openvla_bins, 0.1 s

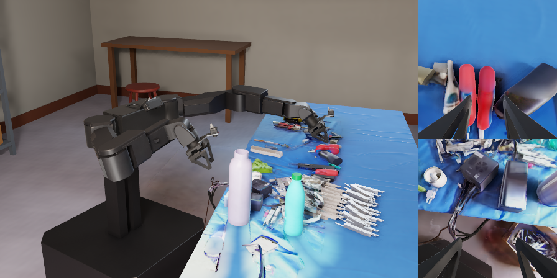R 3 88 1699, 61 77 20, -13 34 -93, 67. L 534 0 2106, 63 77 13, -21 34 -92, 40. Base. Camera 798, 0 -94 -34

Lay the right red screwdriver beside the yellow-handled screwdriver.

128 128 128 128 128 128 174 128 128 127 128 128 128 104 128 128 128
